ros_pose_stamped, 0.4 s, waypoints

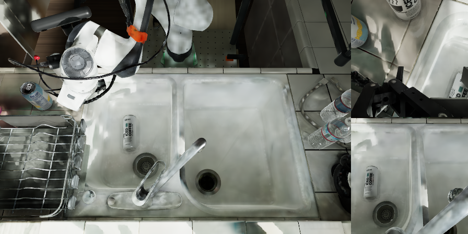R 325 -329 89, -26 -34 -91, -44 88 -20, 80. Camera 736 23 839, -41 -2 -91, -5 100 0
pose: {position: {x: 0.3252, y: -0.3286, z: 0.0891}, orientation: {x: 0.205, y: -0.954, z: 0.141, w: 0.165}}
gripper: {position: 0.0802}

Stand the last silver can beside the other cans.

pose: {position: {x: 0.3380, y: -0.2085, z: -0.0400}, orientation: {x: 0.087, y: -0.993, z: 0.082, w: 0.003}}
